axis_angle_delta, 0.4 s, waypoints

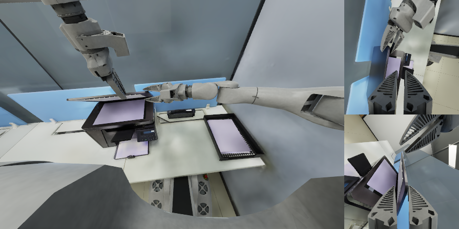R 357 207 378, 28 93 -24, 47 8 88, 44. L 246 268 451, 16 -3 -99, -92 -36 -14, 24. Base. Head 3 45. Camera -112 28 687, 71 6 -70, 5 -100 -3

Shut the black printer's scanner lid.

right position: -3.0 -0.6 -5.5; rotation: 0.24 -0.96 0.11 9.6; gripper: 4.4
left position: 0.0 0.0 0.0; rotation: 0.95 0.19 0.25 0.1; gripper: 2.5
base: 0.0 0.0 0.0
head: -0.1 -0.1
